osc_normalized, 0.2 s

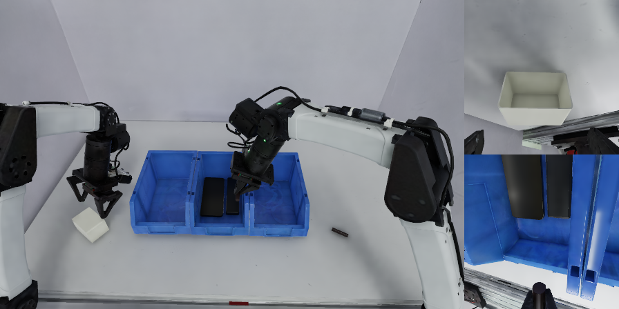R 296 -18 145, -1 37 -93, -6 -93 -37, 9. L 294 369 81, -35 24 -91, -56 -83 0, 93. Camera -179 -6 675, 76 1 -66, 2 -100 0

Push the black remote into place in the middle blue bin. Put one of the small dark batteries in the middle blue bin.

[0.005, 0.103, -0.007, 0.031, -0.002, 0.023, 1.00, 0.002, 0.001, -0.001, 0.000, 0.000, 0.000, -0.98]
